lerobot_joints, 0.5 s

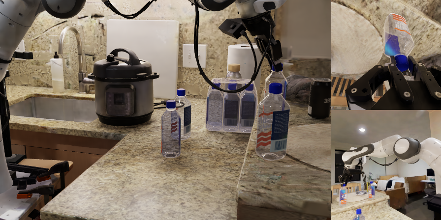R joints 8 36 10 -65 -3 126 1, 811 227 178, 40 15 -90, -29 96 3, 29. Camera 662 -967 377, -14 95 -28, 99 15 0
{"j1.pos": 8.0, "j2.pos": 36.4, "j3.pos": 10.3, "j4.pos": -64.8, "j5.pos": -2.6, "j6.pos": 126.5, "j7.pos": 1.0, "grip.pos": 33}

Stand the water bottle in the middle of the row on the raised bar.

{"j1.pos": 9.6, "j2.pos": 37.3, "j3.pos": 8.6, "j4.pos": -64.0, "j5.pos": -4.8, "j6.pos": 126.5, "j7.pos": 3.6, "grip.pos": 0}
